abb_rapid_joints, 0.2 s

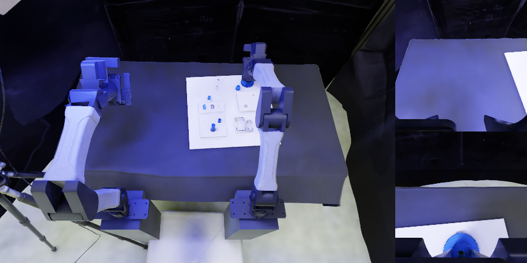R joints -2 138 114 -27 0 0, 586 -271 34, 64 -3 -77, -4 -100 0, 29. L joints 0 73 72 -41 0 1, 340 247 227, 74 0 -67, -2 -100 -2, 73. Camera -162 -27 917, 47 0 -88, -1 -100 0
T_ROB_R: MoveAbsJ [-1.6,137.5,114.0,-26.6,0.2,0.1], vmax, fine, tool0;
T_ROB_R: g_MoveTo 29.4;
T_ROB_L: MoveAbsJ [-0.4,72.9,72.2,-41.4,0.0,1.0], vmax, fine, tool0;
T_ROB_L: g_MoveTo 73.5;

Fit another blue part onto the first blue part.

T_ROB_R: MoveAbsJ [-1.6,136.9,114.2,-26.9,0.2,0.1], vmax, fine, tool0;
T_ROB_R: g_MoveTo 0.0;
